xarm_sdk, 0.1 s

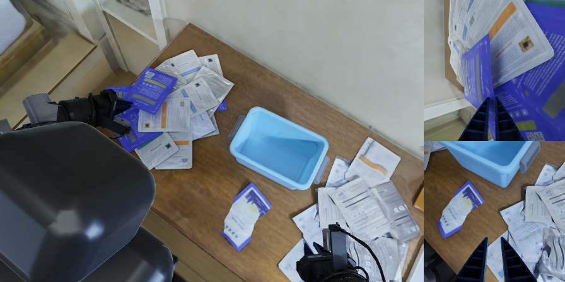R 287 -357 175, 40 43 -81, 66 -75 -7, 18. L 354 305 52, 75 -21 -63, -66 -8 -75, 7. Camera 100 -202 1041, 29 21 -93, 59 -81 0
right.set_servo_cartesian([287.5, -356.8, 174.8, -175.2, -35.7, 38.4])
right.set_gripper_position(150)
left.set_servo_cartesian([353.5, 305.2, 52.2, -130.3, -11.5, -96.1])
left.set_gripper_position(56)

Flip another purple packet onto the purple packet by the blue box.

right.set_servo_cartesian([287.6, -356.9, 174.3, -175.1, -35.7, 38.3])
right.set_gripper_position(154)
left.set_servo_cartesian([362.1, 306.8, 92.7, -130.2, -11.5, -96.1])
left.set_gripper_position(0)
